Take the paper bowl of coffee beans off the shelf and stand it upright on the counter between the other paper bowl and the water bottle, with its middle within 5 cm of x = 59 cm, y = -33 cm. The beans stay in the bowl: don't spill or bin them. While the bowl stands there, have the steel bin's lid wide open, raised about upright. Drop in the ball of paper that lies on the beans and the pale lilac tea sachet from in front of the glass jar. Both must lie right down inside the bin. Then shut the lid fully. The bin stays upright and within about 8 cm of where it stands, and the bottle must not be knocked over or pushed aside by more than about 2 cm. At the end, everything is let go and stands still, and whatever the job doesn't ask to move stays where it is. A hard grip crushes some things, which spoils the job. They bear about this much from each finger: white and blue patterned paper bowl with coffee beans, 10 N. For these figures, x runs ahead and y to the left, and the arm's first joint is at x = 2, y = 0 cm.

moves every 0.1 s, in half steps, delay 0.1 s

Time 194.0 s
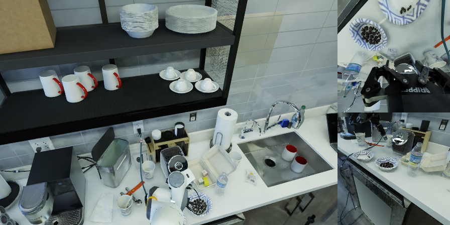C538 R517784438510587548404496528089e494679305

R559564570506524487500e469558592
R536562582508514489500e477562593
R521562587510508492500
R513554584510502492500
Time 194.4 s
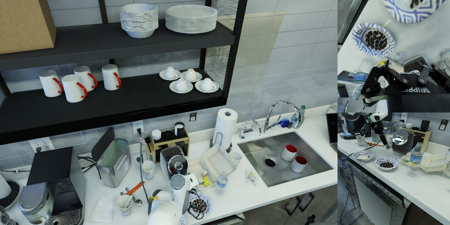C538 R525798441519587545408499540089e491686315

R506546578509502494500
R501530571509500496500
R498518565509500496500
R498502557509500497500
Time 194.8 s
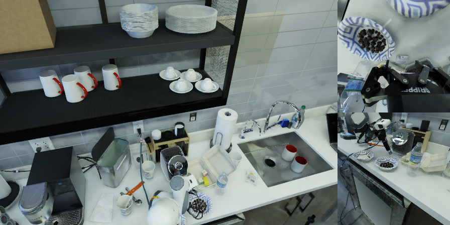C538 R526805445520587545409501541089e490690322

R499494551509500497500
R500488547509500497500
R498488542509500497500
R498490542509500497500
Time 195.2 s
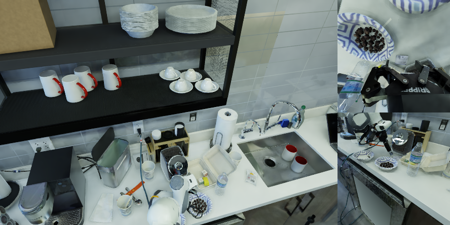C538 R527806447521587545409501541089e490692324

R497490540509500497500
R498492536509500497500
R499498526507500497500
R501502516
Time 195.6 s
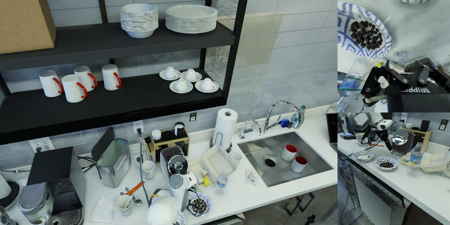C538 R526805451521585548409500540089e490693325

R503502507
hold
R500496498
R499494496
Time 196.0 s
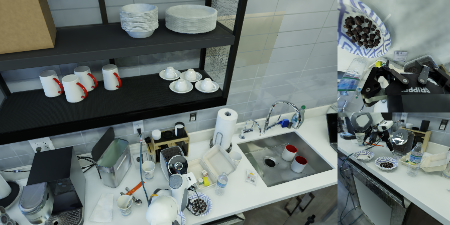C538 R527806453522584549409500541089e489695326

R497496495
R497496493
R497496493
R497496493
R497496493
R497496493
R498500498500500502492
R500506500500500502492
R501518506500502500492
R505530515
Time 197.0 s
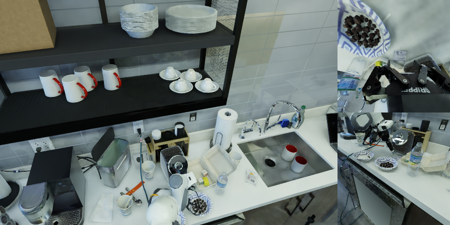C538 R526805453522584549409500541081e489695327

R510542524
R514554533
R514548535503502496500
R516546537
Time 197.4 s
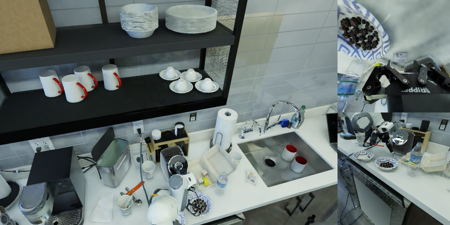C538 R526809453521585549409499542081e490696328

R514542537
R512540535
R512534533
R513532531
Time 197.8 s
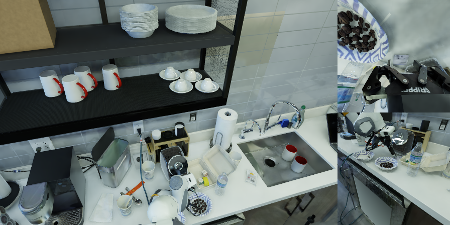C538 R528814456522584549409500542081e490701332

R511530528
R510526524
R508526524
R508526522
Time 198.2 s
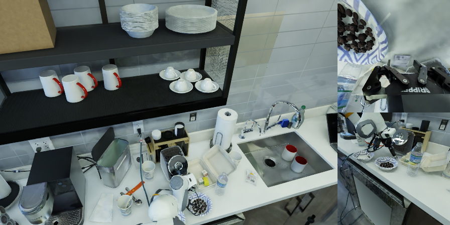C538 R528815458523584549409500542081e490703334

R508524522
R509522520
R507518518
R507516518
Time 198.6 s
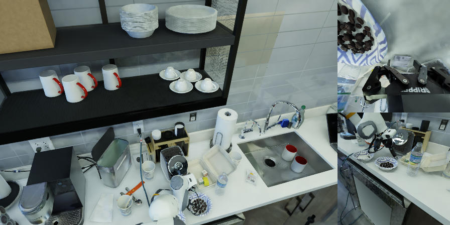C538 R529817459523584549409500542081e491704335

R505516515
R505516515
R506514513
R504510509
